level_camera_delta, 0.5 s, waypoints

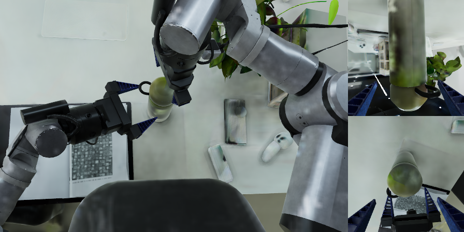R 63 655 258, 0 100 0, 38 0 -92, 102. L 14 760 233, 81 42 41, -46 0 89, 102. Camera 933, 12 96 25, 99 -12 0

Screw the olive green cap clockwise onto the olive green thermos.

R499476501500500500501 L495493497500500500501
